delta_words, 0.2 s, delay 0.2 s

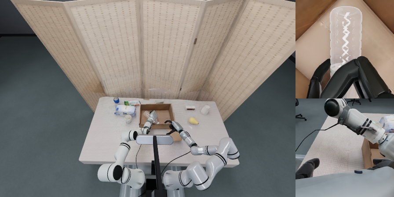R 154 1017 461, -90 44 -5, -6 0 100, 96, tips -4 80 137, -10 161 141, -18 80 87, -32 84 75, -49 86 65. L 21 1172 662, -17 97 16, 70 0 71, 55, tips 20 89 126, 42 134 145, 31 82 79, 47 86 69, 60 82 57. Camera 1229, -1 78 62, 100 1 0

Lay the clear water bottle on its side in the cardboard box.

R right 0 tipaway 0 open 5t500501500i500499500 L left 2 down 14 away 1 tipaway 0 close 45t500500501
